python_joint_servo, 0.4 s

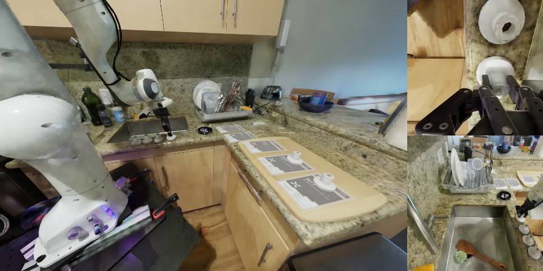R joints -8 -6 33 -156 -18 157 75, 397 159 211, 17 -11 -98, 58 81 1, 26. Camera 41 -440 534, 66 60 -46, 66 -75 -2
arm.servo_j([-0.136, -0.100, 0.569, -2.724, -0.312, 2.735, 1.314])
arm.gripper.move(0.026)

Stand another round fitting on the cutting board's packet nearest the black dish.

arm.servo_j([-0.109, -0.213, 0.427, -2.701, -0.185, 2.637, 1.056])
arm.gripper.move(0.000)
